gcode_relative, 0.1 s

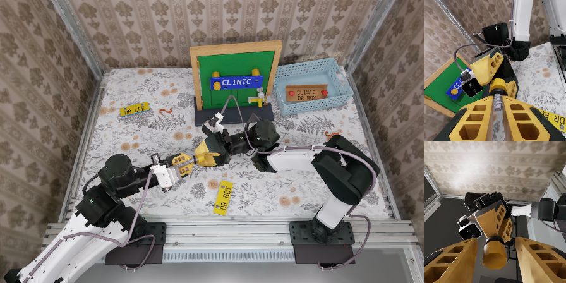R 153 80 284, -38 91 15, 0 17 -99, 44. L 132 106 291, 43 -89 -13, -80 -31 -52, 10. Camera -181 22 950, 49 3 -87, 0 -100 -3

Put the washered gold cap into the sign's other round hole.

T1 G91 G1 X-0.1 Y0.2 Z0.5 A0.2 B0.0 C0.0 S44.8
T2 G91 G1 X0.0 Y0.0 Z0.0 A0.0 B0.0 C0.0 S0.0
